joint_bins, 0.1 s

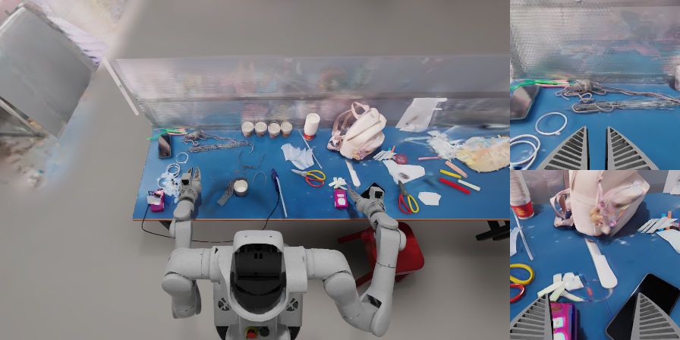R joints -87 -24 52 -139 46 -71 7, 399 -502 134, 74 -8 -67, -13 -99 -3, 94. L joints 78 5 -15 -138 -9 46 -5, 530 330 123, 91 5 -42, 5 -100 -1, 20. Camera -125 -2 1328, 48 1 -88, 0 -100 -1

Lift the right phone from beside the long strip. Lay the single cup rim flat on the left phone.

137 136 123 128 126 123 113 202 118 128 128 136 128 133 130 42
